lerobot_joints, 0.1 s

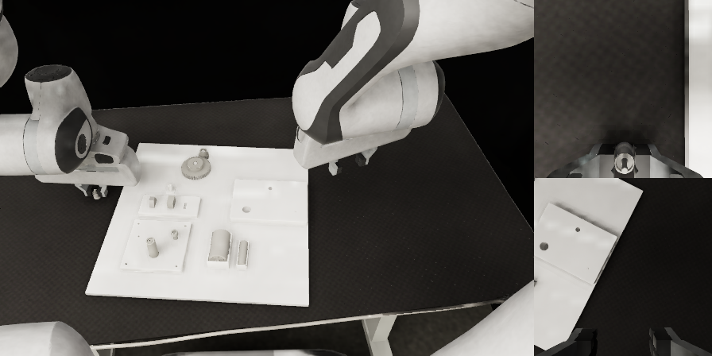R joints 14 -1 -4 -150 0 149 34, 428 -179 171, 0 0 -100, 34 -94 0, 38. L joints 13 35 -6 -127 11 161 50, 535 300 19, 1 0 -100, -13 -99 0, 12. Camera -122 3 726, 69 -5 -73, -7 -100 0
{"right_j1.pos": 13.9, "right_j2.pos": -0.7, "right_j3.pos": -4.2, "right_j4.pos": -149.9, "right_j5.pos": 0.4, "right_j6.pos": 149.2, "right_j7.pos": 34.2, "right_grip.pos": 49, "left_j1.pos": 13.2, "left_j2.pos": 34.8, "left_j3.pos": -6.4, "left_j4.pos": -126.7, "left_j5.pos": 11.3, "left_j6.pos": 161.3, "left_j7.pos": 49.6, "left_grip.pos": 16}

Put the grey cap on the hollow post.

{"right_j1.pos": 13.9, "right_j2.pos": -0.7, "right_j3.pos": -4.2, "right_j4.pos": -149.9, "right_j5.pos": 0.4, "right_j6.pos": 149.2, "right_j7.pos": 34.2, "right_grip.pos": 52, "left_j1.pos": 13.3, "left_j2.pos": 34.1, "left_j3.pos": -6.5, "left_j4.pos": -127.2, "left_j5.pos": 11.3, "left_j6.pos": 160.7, "left_j7.pos": 49.6, "left_grip.pos": 0}
